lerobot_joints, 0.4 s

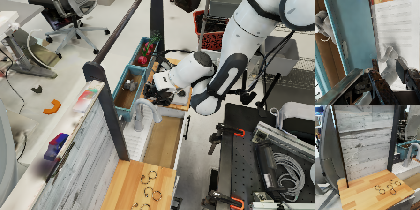R joints -32 53 9 -111 -36 199 -78, 674 -179 242, 59 2 -81, -81 6 -58, 34. Camera 453 380 945, 19 -61 -77, -95 -30 0
{"j1.pos": -32.2, "j2.pos": 53.2, "j3.pos": 8.6, "j4.pos": -110.7, "j5.pos": -36.2, "j6.pos": 198.9, "j7.pos": -78.0, "grip.pos": 38}

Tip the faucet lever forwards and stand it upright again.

{"j1.pos": -31.4, "j2.pos": 55.7, "j3.pos": 8.6, "j4.pos": -107.9, "j5.pos": -36.7, "j6.pos": 199.3, "j7.pos": -78.4, "grip.pos": 39}
